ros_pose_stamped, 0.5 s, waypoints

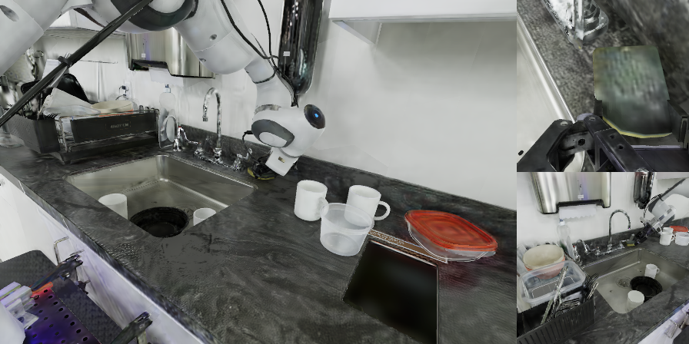R 749 -40 23, 37 58 -72, 86 -52 2, 57. Camera 16 -456 360, 80 48 -37, 54 -84 8
pose: {position: {x: 0.7488, y: -0.0403, z: 0.0235}, orientation: {x: -0.806, y: -0.460, z: -0.329, w: 0.174}}
gripper: {position: 0.0575}

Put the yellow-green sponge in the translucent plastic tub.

pose: {position: {x: 0.5831, y: -0.1131, z: 0.0660}, orientation: {x: -0.729, y: -0.662, z: -0.141, w: 0.106}}
gripper: {position: 0.0174}
